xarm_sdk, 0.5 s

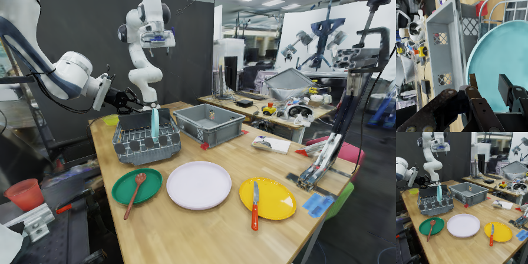R 491 345 235, 80 -24 -54, -53 11 -84, 32. Camera 293 -439 447, 51 75 -43, 81 -58 -5
arm.set_servo_cartesian([491.1, 344.8, 234.6, -122.9, -2.3, -105.5])
arm.set_gripper_position(309)

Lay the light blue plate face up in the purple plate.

arm.set_servo_cartesian([501.8, 355.7, 250.2, -119.1, -0.2, -105.6])
arm.set_gripper_position(310)
